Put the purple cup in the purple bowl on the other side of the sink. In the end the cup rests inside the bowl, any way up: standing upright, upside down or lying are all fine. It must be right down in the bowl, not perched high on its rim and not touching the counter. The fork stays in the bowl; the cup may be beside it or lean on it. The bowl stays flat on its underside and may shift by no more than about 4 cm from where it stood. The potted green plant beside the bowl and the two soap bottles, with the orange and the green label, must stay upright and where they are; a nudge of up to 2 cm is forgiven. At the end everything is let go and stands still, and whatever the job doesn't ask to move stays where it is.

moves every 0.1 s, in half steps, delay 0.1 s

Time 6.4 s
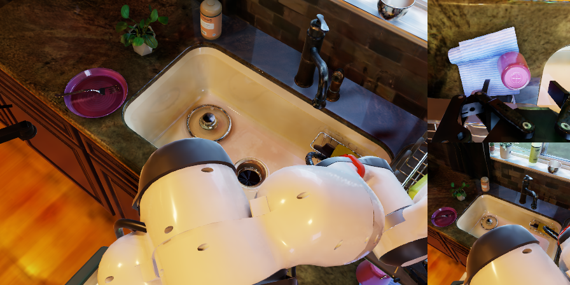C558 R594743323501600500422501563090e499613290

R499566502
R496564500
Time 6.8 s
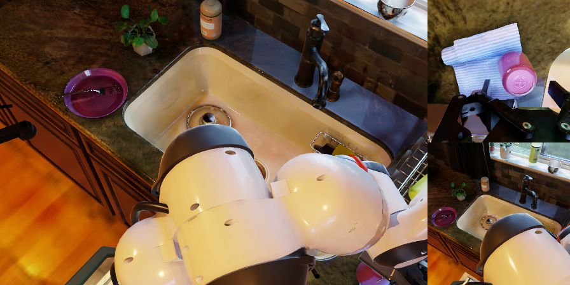C558 R595752324501600500422501563090e505614296

R492528499
R492522499
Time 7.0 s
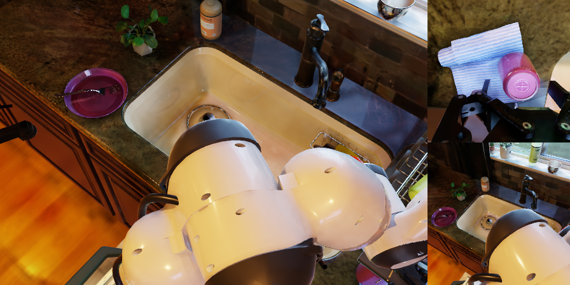C558 R595754324501600499422501563090e507615298

R492522499
R489522499
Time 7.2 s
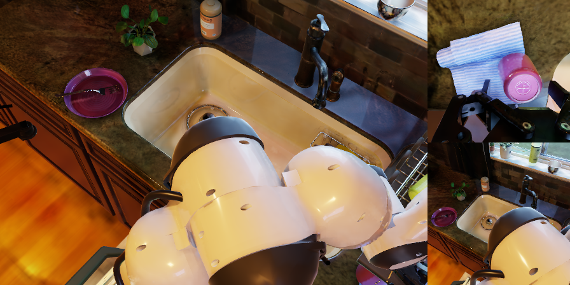C558 R595755324501600499422501563090e508615299

R489522499
R489522499
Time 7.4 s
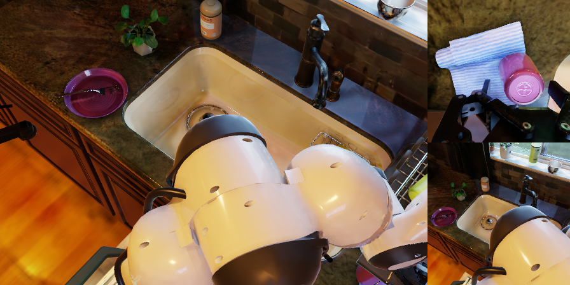C558 R595757324501600499422501563090e508616300

R489518499
R489514499
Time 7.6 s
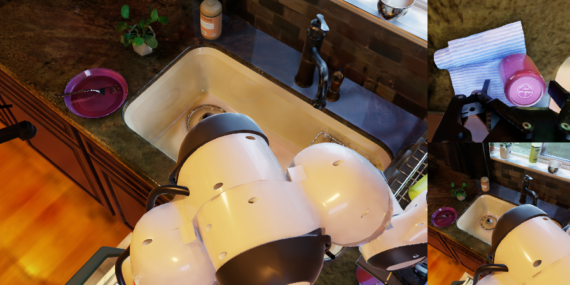C558 R595757324501600499422501563090e509616300

R488510501502500501460
R488506501502500501460
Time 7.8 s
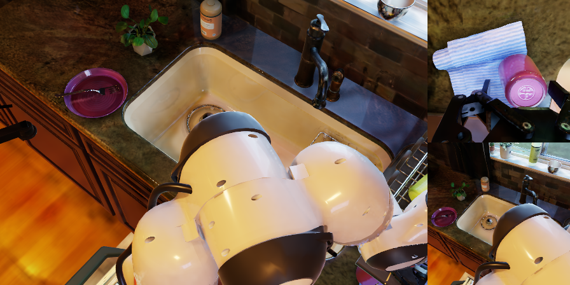C558 R595758324501600499422501563087e509616301

R488504501502500501460
R488504501502500501460
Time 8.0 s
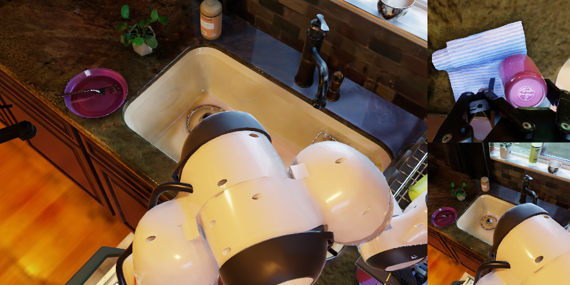C558 R595758324501600500422501563064e509616301

R489504499500500500460
R489502499500500500460
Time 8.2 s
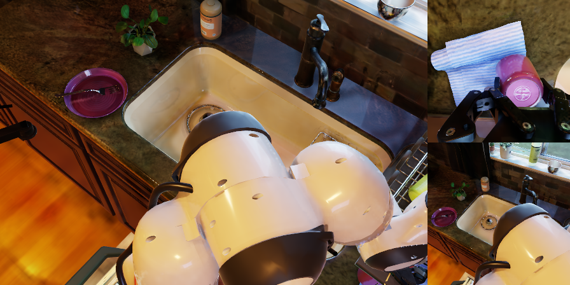C558 R595758324501600500422501563062e509616301

R489502499500500500460
R491502500500500500460
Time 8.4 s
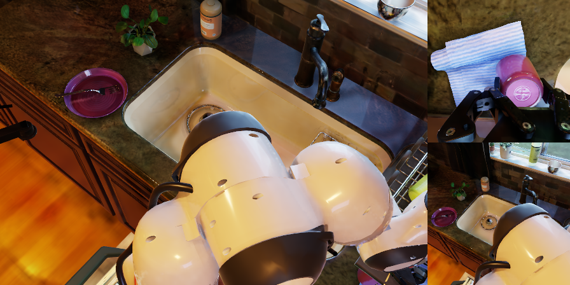C558 R595759324501600500422501563062e509616301

R491502500
R491500500
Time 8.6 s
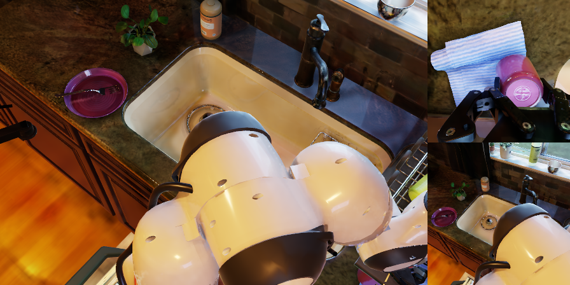C558 R595759324501600500422501563062e509616301

R491500500
R491500500
R491500500
R491500500
R491500500
R491500500
R491500500
R491500500
R491500500
R491500500
R491488500
R491474500
R491446500
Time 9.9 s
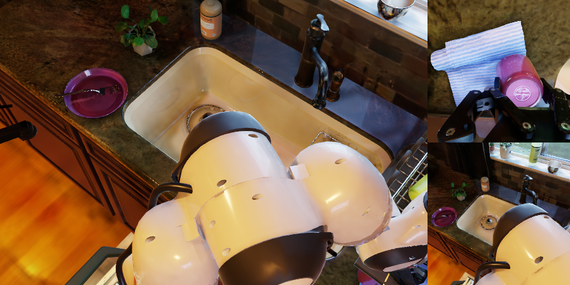C558 R595758324501600500422501562062e509616300

R491420500
R494396499
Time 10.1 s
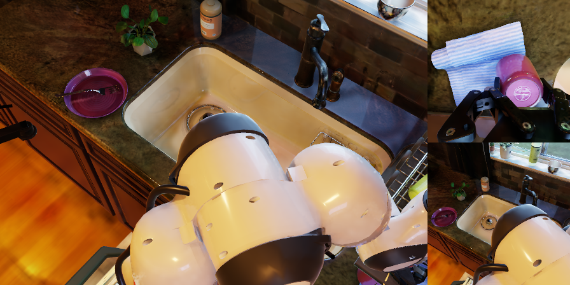C558 R594755324501600500421501561062e506615298

R495380498
R488364503
